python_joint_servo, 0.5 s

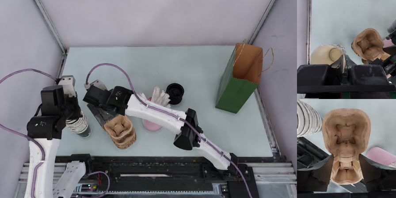R joints 71 138 148 -70 16 27, 206 195 185, 41 36 -84, 64 -77 -1, 68. L joints 1 43 58 -58 -2 -1, 203 314 246, 74 3 -68, 5 -100 1, 7. Camera -171 7 957, 50 3 -86, 1 -100 -3
right.servo_j([1.242, 2.407, 2.576, -1.230, 0.278, 0.469])
right.gripper.move(0.068)
left.servo_j([0.024, 0.753, 1.021, -1.019, -0.029, -0.018])
left.gripper.move(0.007)

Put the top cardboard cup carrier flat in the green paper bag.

right.servo_j([1.264, 2.356, 2.600, -1.255, 0.332, 0.457])
right.gripper.move(0.065)
left.gripper.move(0.003)
